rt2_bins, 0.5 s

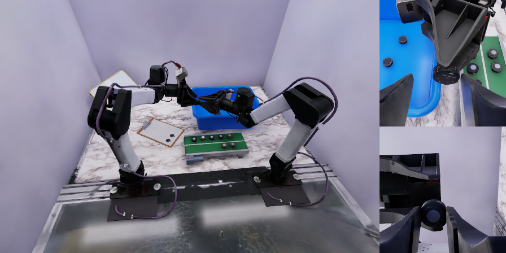R 300 -3 229, 56 83 5, -3 8 -100, 28. L 304 29 241, 2 -99 -11, -100 -2 1, 53. Camera -386 112 710, 73 -6 -68, -8 -100 0

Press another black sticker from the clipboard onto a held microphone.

0 127 123 128 128 128 127 213 125 138 129 127 128 126 97
